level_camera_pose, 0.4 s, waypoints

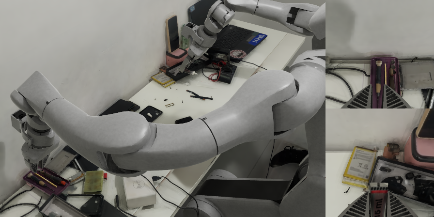R 89 847 1328, -37 89 27, 58 -1 82, 26. L -393 816 720, -31 93 21, 56 0 83, 16. Camera 926, -1 63 78, 100 1 0
R522712582463589527558499582026 L402704430469593521556500583016

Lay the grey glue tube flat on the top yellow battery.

R498711588465588532568500573016 L402704430469593521556500583018
